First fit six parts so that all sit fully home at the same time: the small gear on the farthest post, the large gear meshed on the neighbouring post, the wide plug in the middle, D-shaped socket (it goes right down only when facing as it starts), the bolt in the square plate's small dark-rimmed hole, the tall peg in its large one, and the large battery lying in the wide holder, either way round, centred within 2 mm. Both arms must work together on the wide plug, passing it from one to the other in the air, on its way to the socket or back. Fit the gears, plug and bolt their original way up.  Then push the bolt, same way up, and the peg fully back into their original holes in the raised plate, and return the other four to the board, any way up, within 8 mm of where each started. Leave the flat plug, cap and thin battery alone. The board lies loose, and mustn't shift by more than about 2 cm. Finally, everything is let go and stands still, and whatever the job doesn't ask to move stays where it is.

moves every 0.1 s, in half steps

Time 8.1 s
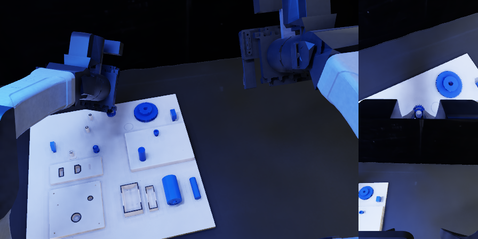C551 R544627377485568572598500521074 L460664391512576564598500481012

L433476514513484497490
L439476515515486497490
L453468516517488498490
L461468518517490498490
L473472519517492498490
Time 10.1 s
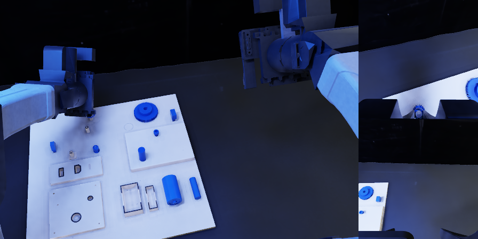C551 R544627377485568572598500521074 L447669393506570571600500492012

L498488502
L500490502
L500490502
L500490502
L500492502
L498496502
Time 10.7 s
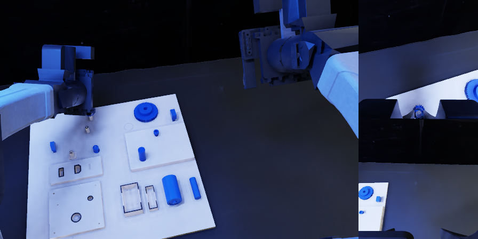C551 R544627377485568572598500521074 L447668394506569572600500492012

L498500500
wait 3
L498506500
L498508502
L498512502498500500490
L498514502
L500518502496500501490
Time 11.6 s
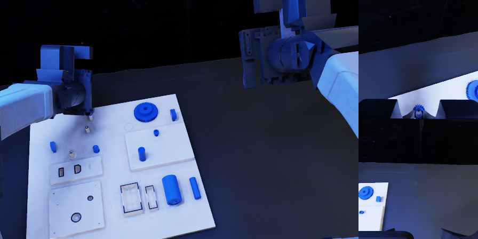C551 R544627377485568572598500521074 L446668394506569572600500493012

L500520502
L502524500494500501490
L502526500494500501490
L502526502494500501490
L502526502494500501490
L501526504494500501490
L501526504494500501490
L501528504494500501490
L503526507494500501490
L503524507494500501490
L503518507
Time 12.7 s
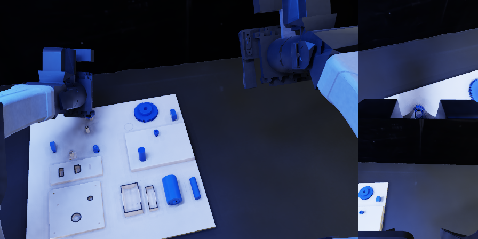C551 R544627377485568572598500521074 L446670394505570571600500493012

L503508507
L503504507
L503506507
L501506504
L502508500
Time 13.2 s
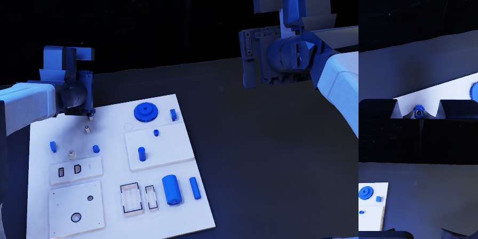C551 R544627377485568572598500521074 L446670395505570571600500493012

L501508496
L501506494
L501506496
L501506494
L501506494
L499506496
L499506496
L498498498
L502490500500500500490
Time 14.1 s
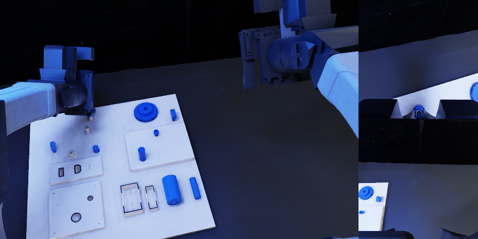C551 R544627377485568572598500521074 L446670395505571571600500493012

L503478495502502500490
L507464489506504501490
L504462493508504500490
L503462497510504500490
L503470497510504500490
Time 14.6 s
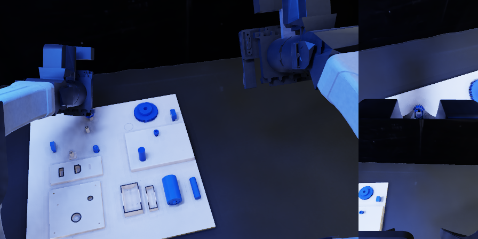C551 R544627377485568572598500521074 L446670394505572570600500493012

L503482497508504500490
L504482499508504500490
L503476503510504500490
L503476505510504500490
L503476505510504500490
L503476505510504500490
L503476505510504500490
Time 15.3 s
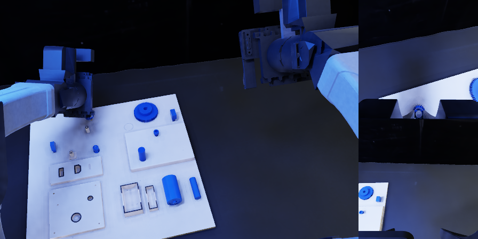C551 R544627377485568572598500521074 L446671393505572569600500493012

L503476505510502500490
L503476507508502500490
L504478509508502500490
L503488507
L503496503
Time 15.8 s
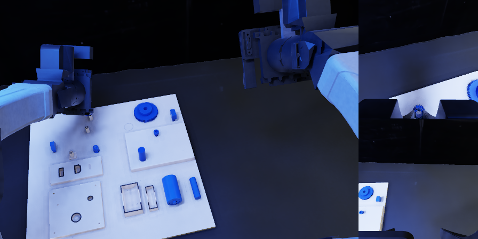C551 R544627377485568572598500521074 L446668394505569572600501492012

hold
L502504498
L503504497
L501504496
L501504496
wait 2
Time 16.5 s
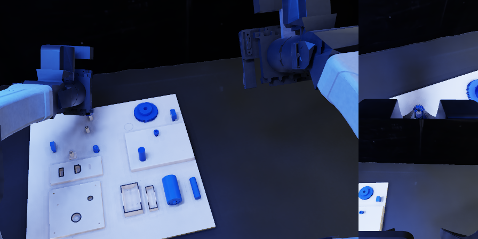C551 R544627377485568572598500521074 L446668394506569572600501492012

hold
L500504500
L498508500
L498510500
L498514502496500499490
L499514504
L499516504
L497518503496498501490
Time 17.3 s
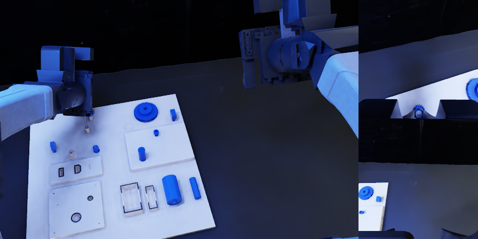C551 R544627377485568572598500521074 L446668393506569572600500491012

L497520505
L497520505
L496522507
L496522507
L496522507
L498520510
L497520512
L498514510
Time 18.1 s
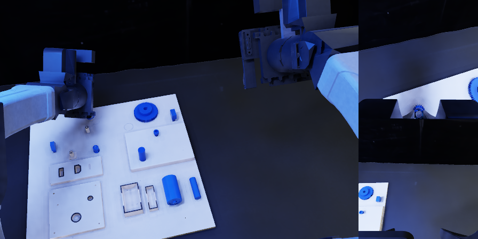C551 R544627377485568572598500521074 L446671393506571571600500491012

L498504510
L497502505
L497502505
L497502503
hold
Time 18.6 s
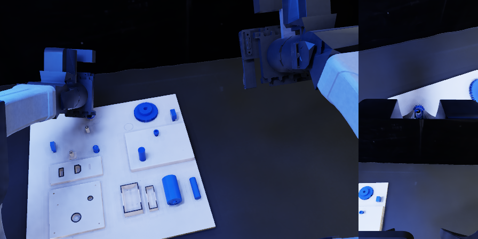C551 R544627377485568572598500521074 L446671394506571571600500491012

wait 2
L497504503
L495508503498498502490
L495512503
L496512501
L498512502498498500490
